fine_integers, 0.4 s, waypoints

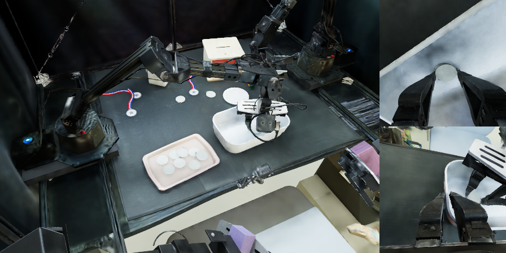R -144 -167 72, -86 8 -51, -3 98 20, 5. L -171 -78 20, 1 1 -100, 48 88 1, 36. Camera -635 377 680, 62 -28 -73, -41 -91 0
-14358,-16704,7210,1503,-21085,-2003,500,-17121,-7805,1961,7719,30391,183,3608

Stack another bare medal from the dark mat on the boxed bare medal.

-14353,-16681,7216,1563,-21120,-1951,0,-17328,-7935,2579,7763,30408,-41,2507
